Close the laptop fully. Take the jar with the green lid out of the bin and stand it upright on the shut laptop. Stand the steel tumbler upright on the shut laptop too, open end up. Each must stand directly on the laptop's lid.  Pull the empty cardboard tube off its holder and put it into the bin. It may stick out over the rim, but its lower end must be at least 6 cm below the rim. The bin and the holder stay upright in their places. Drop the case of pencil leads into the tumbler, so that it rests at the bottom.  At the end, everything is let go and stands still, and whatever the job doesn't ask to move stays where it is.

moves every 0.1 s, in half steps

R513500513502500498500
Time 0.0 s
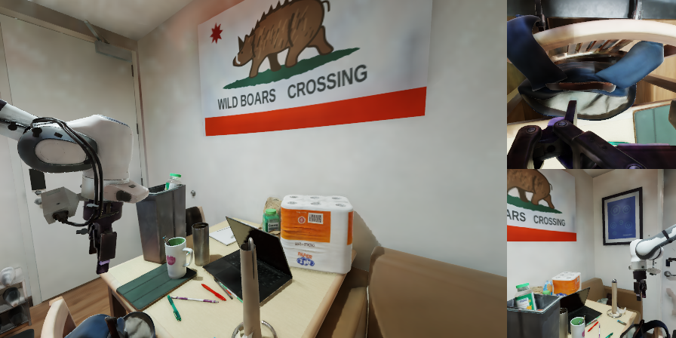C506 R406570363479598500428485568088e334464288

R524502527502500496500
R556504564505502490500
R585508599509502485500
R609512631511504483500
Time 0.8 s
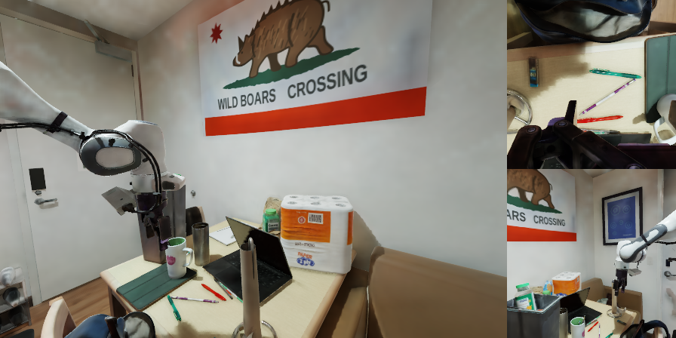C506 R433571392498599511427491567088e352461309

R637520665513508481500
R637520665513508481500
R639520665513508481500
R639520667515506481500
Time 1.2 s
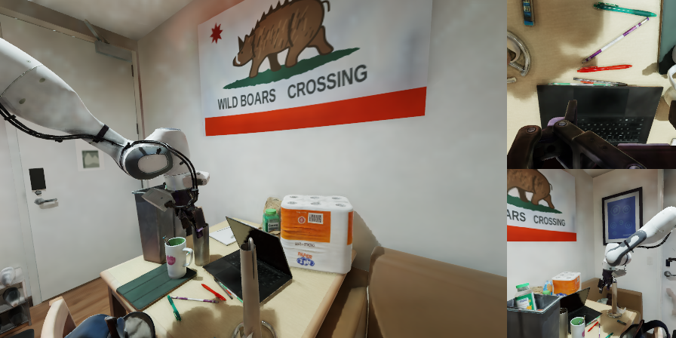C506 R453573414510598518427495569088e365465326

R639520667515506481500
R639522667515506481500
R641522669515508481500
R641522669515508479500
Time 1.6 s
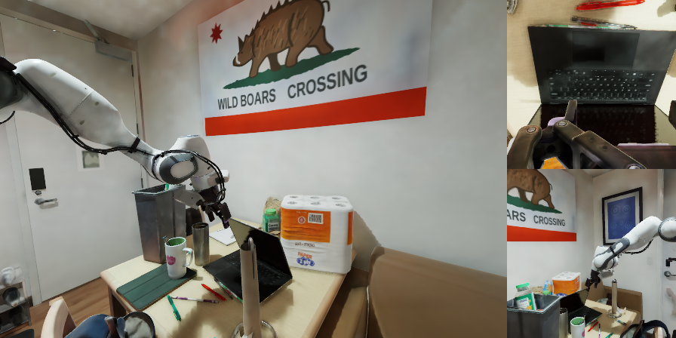C506 R472574436521594525428497570088e377475341

R643522669515506479500
R637528657513506481500
R630532648511506481500
R614542625509504485500
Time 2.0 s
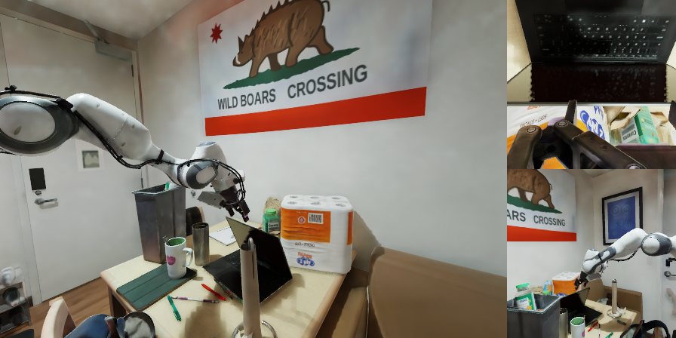C506 R489577457530590531430499571088e387490355

R603548606505504490500
R583558579502504494500
R570562560
R540558527
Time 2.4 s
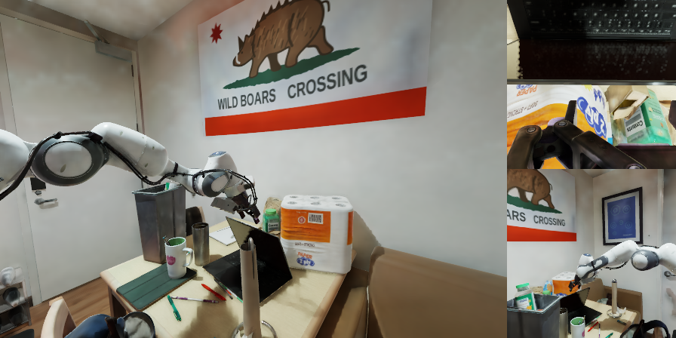C506 R499584468533588533430500571088e395506363

R512550501
R489542481
R476532469
R457540453
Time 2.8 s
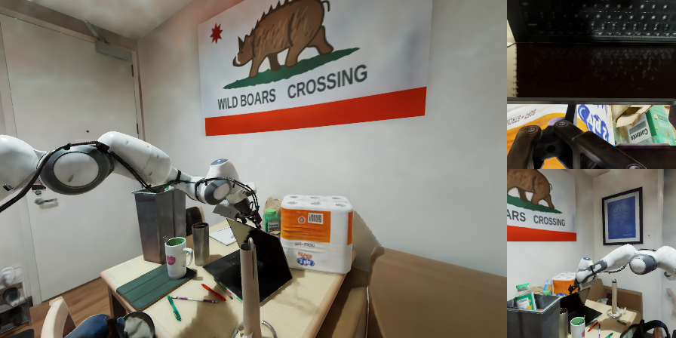C506 R501591468534588533430500572088e396510364

R438550438496502504500
R419566423492502507500
R406578410491500511500
R400596404487500513500
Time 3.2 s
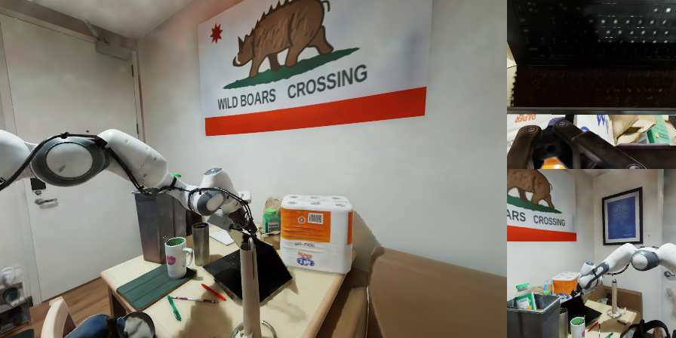C506 R496598463534588533430500572088e394506363

R397608400485500515500
R404620408485500517500
R410624418485500517500
R425624433487500515500
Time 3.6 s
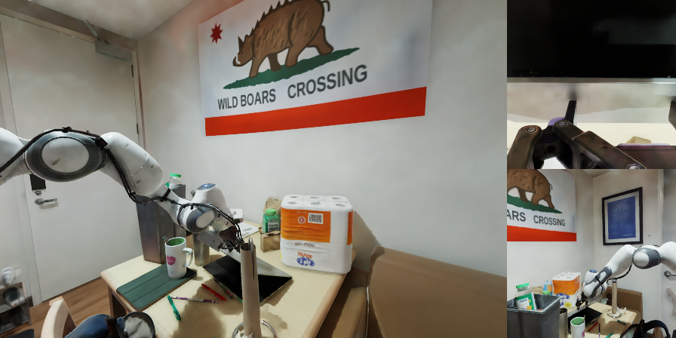C506 R484618451528593526431501572088e393503363

R440622448489500515500
R458608465491500511500
R470596476495500508500
R483574485
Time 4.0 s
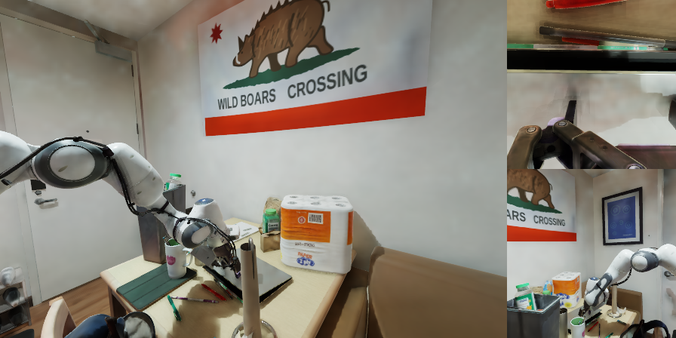C506 R478633446523595521430501572088e394507365

R490556493
R494542498
R498536500
R500500500500500500500
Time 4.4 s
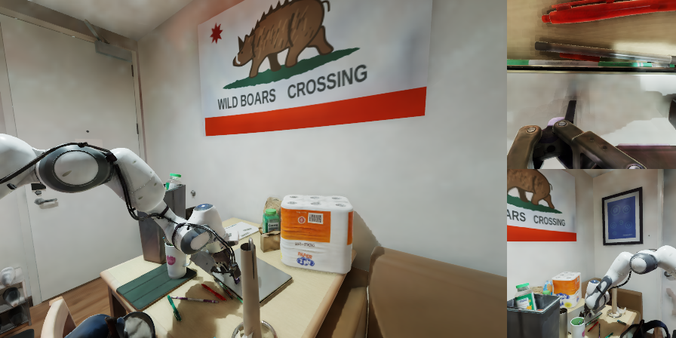C506 R477637445523595521430501572088e394509365

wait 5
R498484498
R498464498
R488416505500496500500
R477368510500494500500
R447330521498486502500
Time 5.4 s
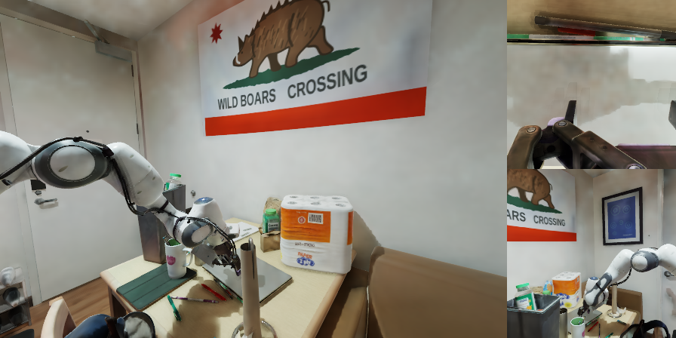C506 R479627449525594523430501571088e392505364

R419310525498480502500
R390312531496474502500
R372324534496470502500
R358352541496468502500
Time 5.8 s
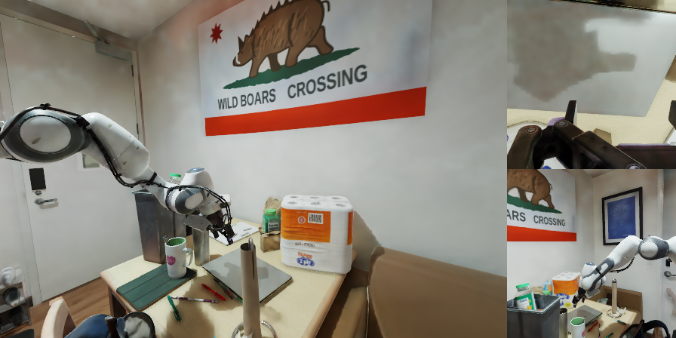C506 R469602458523593527424500565088e385492360

R355378546498468502500
R359414545498472500500
R367440545498474498500
R384466538496478498500
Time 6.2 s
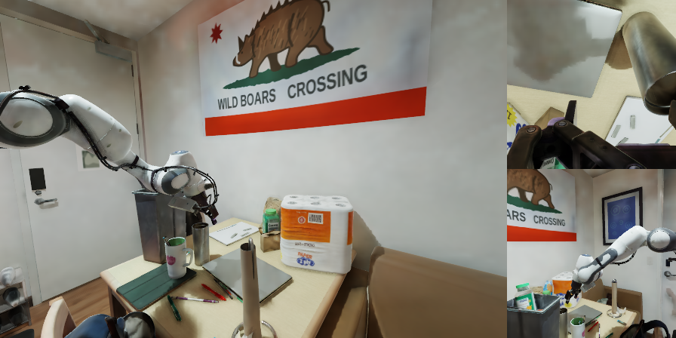C506 R447585471519593533415499552088e376484357

R400480531496482498500
R421488519496488498500
R439492512496490498500
R456492503496494500500
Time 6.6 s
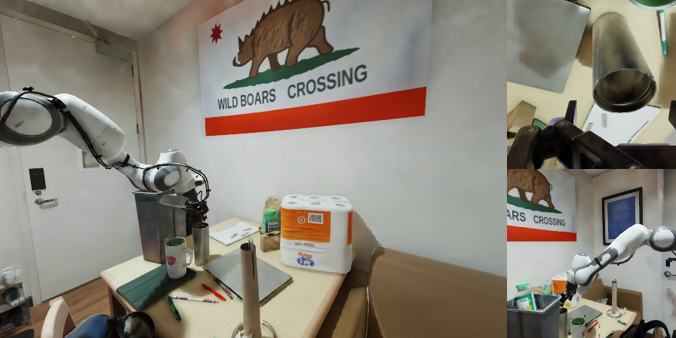C506 R436584478517593534411499545088e373483358

R466492498
R477492491
R483492489
R487492487
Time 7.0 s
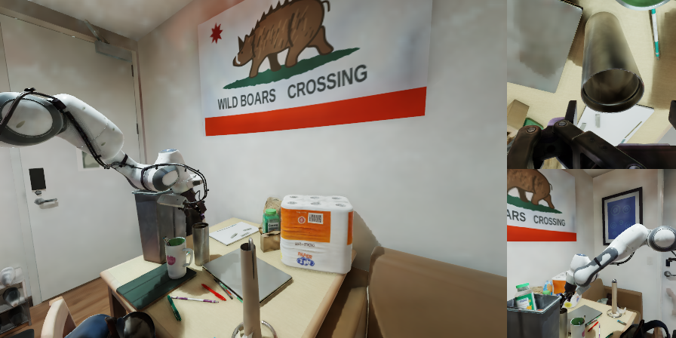C506 R433584479516593534410499544088e372483358

R489492487
R491492487
R491492487
R491494487
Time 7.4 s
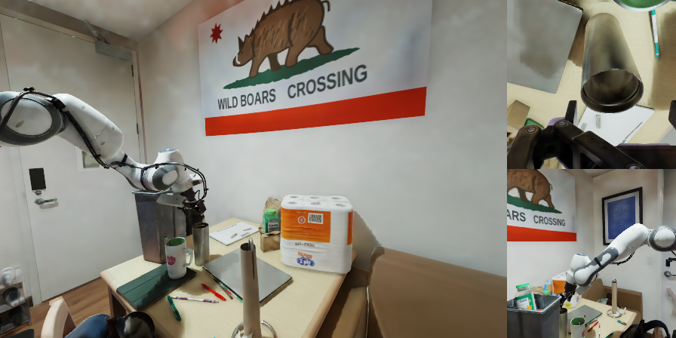C506 R433583479516593533410500544088e372483358

R491494489
R493498490
R495500492
R498502496
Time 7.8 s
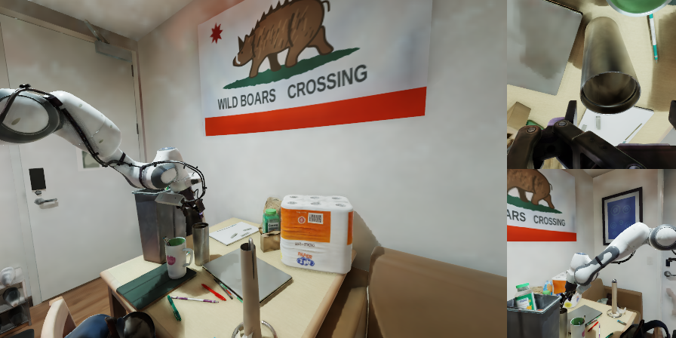C506 R432582477516593533411500545088e371482357

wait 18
R504508506
R509516507
R515538517
R522558525
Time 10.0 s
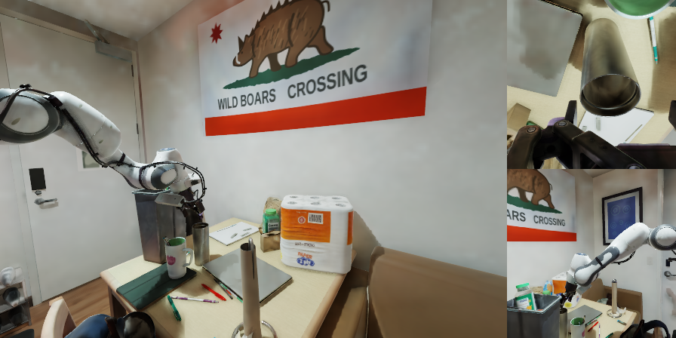C506 R432584477516593532411500545088e371482357

R526574530
R530582536
R530578536
R530570534
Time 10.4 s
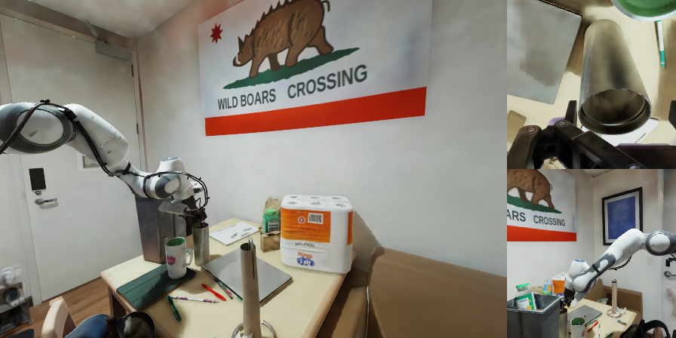C506 R433594480516593532411500545088e374488362

R526556530
R524544525
R519532521
R517526517
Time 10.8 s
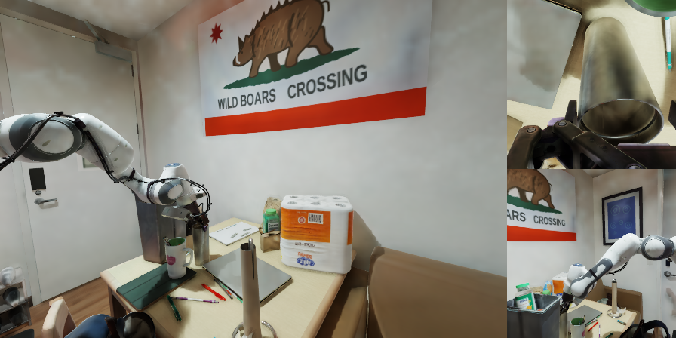C506 R435599483516593532411500545088e375492365

R517520513
R515516511
R515514509
R512512507
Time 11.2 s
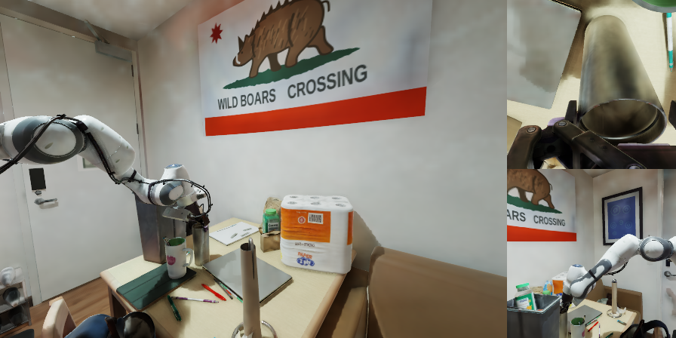C506 R435600484516593532411500545088e376493366

R512512505
R512512505
R510512505
R508510505
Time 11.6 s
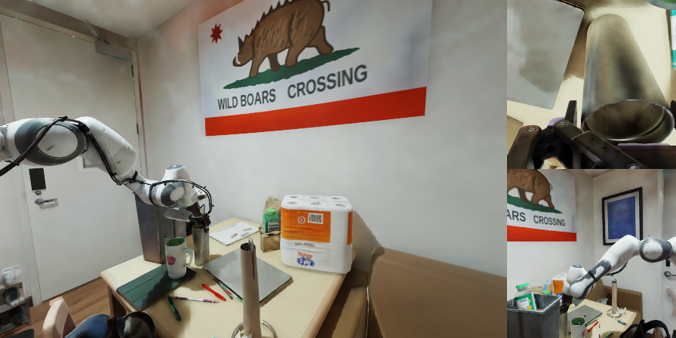C506 R437601484517593532411500545088e376494367

R502504504
hold
R496498502
R496496500
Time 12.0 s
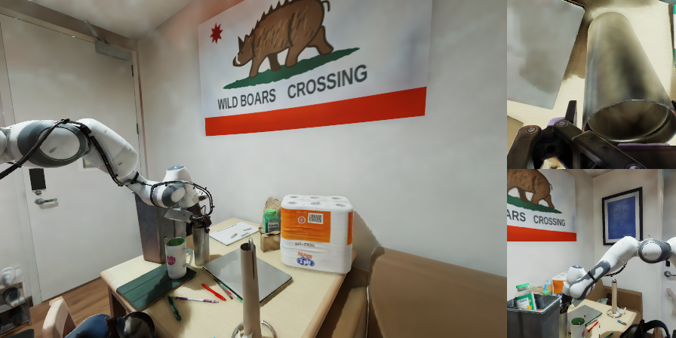C506 R437602485517593533411500545088e377495367

R496498498
R498498496
R498500496
R498500496
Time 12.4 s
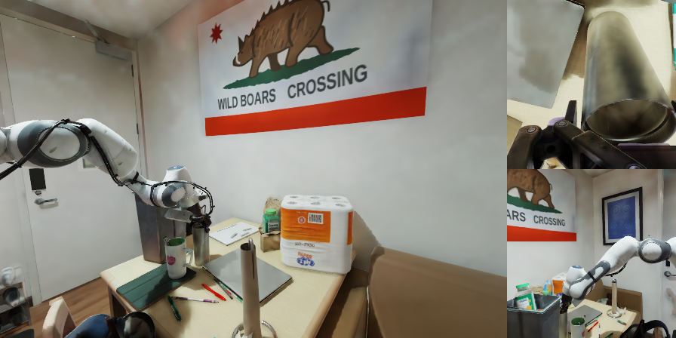C506 R437602485517593533410500545088e377495367

R498500496
R498500496
R498500496
R498500496
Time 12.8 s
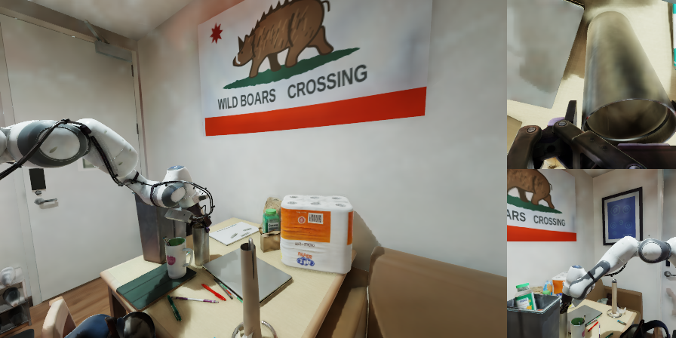C506 R437602485516593533410500545088e377495367

R498500496
R498500496
R498500496
R498500496
R498500496
R498498496
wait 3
R498496498500500500460
R498496498500500500460
R498496498500500500460
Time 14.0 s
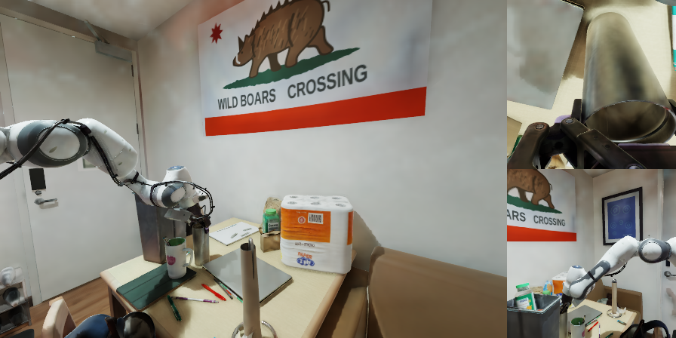C506 R437602484516593533410500545080e377495367

R500498498500500500460
R500498498500500500460
R500498500500500500460
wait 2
R500484500
R500472500
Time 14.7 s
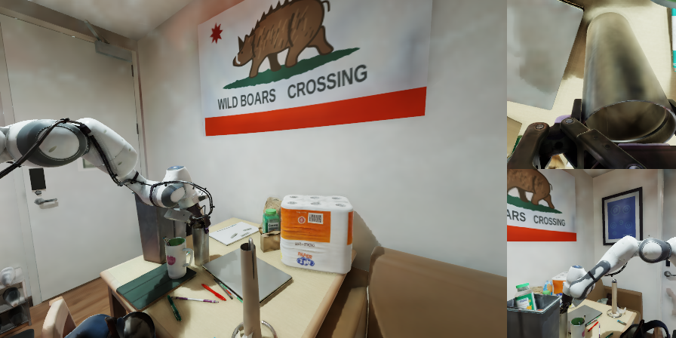C506 R437602484516593533410500545080e377494367

R508436497
R516404493500502500490
R560404470500508500490
R603416451498516500490
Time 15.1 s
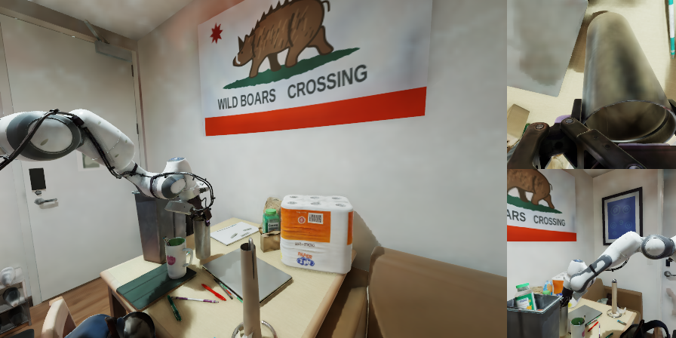C506 R440591483517593533411499546080e377491363

R644448432498520500490
R667476425498524498490
R678494428498524498490
R676500436498524498490
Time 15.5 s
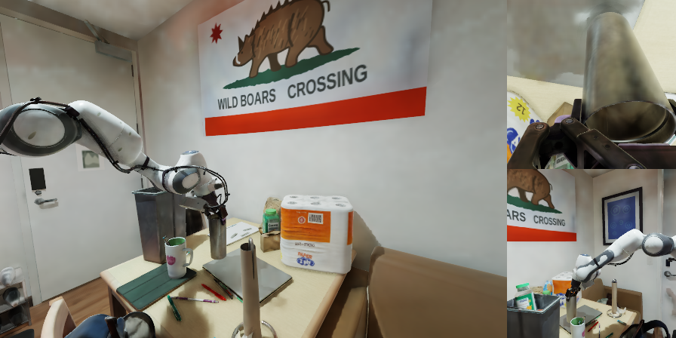C506 R463586468521593530418500557080e382489358

R675502447500524500490
R675504454500524498490
R674506459500524498490
R672508463500522498490
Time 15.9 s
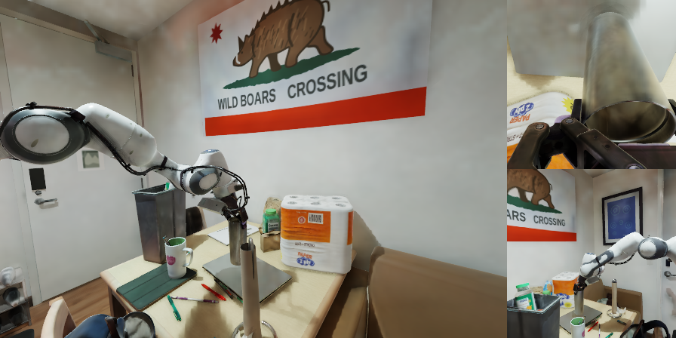C506 R487585456524593527426499567080e390493357

R656516472502520496490
R641524479502516496490
R608540493500512496490
R580552505500508498490
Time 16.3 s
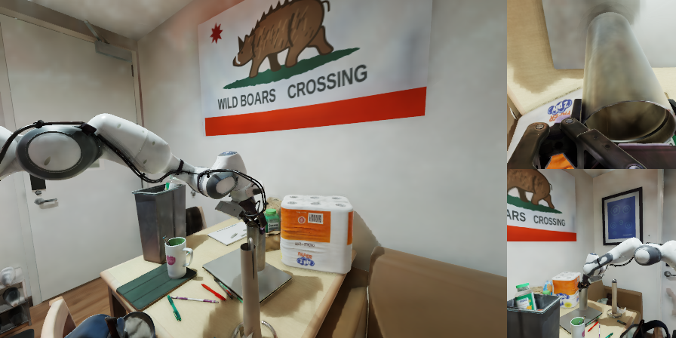C506 R504587449527593526432499573080e398501356

R551552517
R533548522
R524536523
R521526521
